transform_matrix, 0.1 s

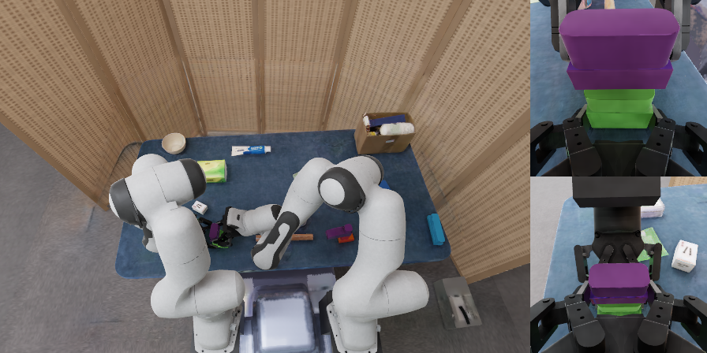R 272 264 96, 5 75 -66, 100 -7 -1, 60. L 274 286 20, -5 -78 -62, -100 7 0, 61. Camera -141 46 1211, 52 2 -86, 0 -100 -2
right matrix: 0.053 0.997 0.048 0.272 0.654 -0.071 0.753 0.264 0.755 -0.008 -0.656 0.096; gripper: 0.060
left matrix: -0.045 -0.998 -0.050 0.274 -0.617 0.067 -0.784 0.286 0.786 -0.005 -0.618 0.020; gripper: 0.061

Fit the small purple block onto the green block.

right matrix: 0.050 0.997 0.054 0.271 0.656 -0.074 0.751 0.265 0.753 -0.002 -0.658 0.093; gripper: 0.020
left matrix: -0.046 -0.997 -0.054 0.273 -0.621 0.071 -0.781 0.285 0.783 -0.003 -0.623 0.017; gripper: 0.021
